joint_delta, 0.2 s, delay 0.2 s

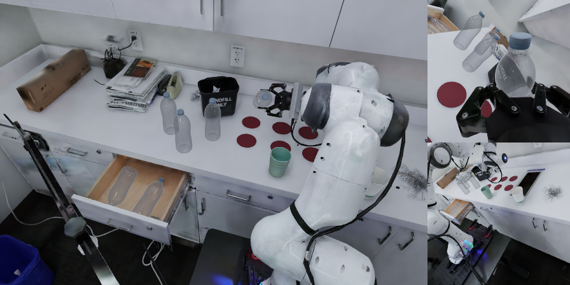R joints -11 35 8 -98 81 104 -2, 685 197 201, 13 97 -19, 67 5 74, 70. Camera -299 130 893, 69 19 -70, 27 -96 0

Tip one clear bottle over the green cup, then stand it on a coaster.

R574563490596507642961461
